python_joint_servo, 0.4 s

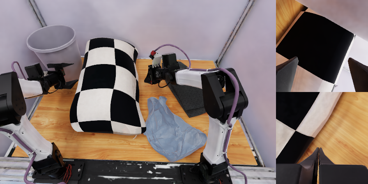R joints 20 113 74 4 -27 2, 456 -56 93, 52 68 -52, 63 -71 -30, 0. L joints 22 101 50 23 36 -87, 455 346 136, 87 -29 -39, 44 13 89, 87. Camera -124 -25 712, 62 1 -78, 3 -100 1
right.servo_j([0.351, 1.975, 1.283, 0.077, -0.472, 0.030])
right.gripper.move(0.000)
left.servo_j([0.379, 1.766, 0.873, 0.393, 0.635, -1.519])
left.gripper.move(0.087)

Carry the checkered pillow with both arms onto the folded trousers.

right.servo_j([0.349, 2.005, 1.265, 0.113, -0.518, 0.004])
left.servo_j([0.369, 1.875, 0.864, 0.526, 0.691, -1.588])
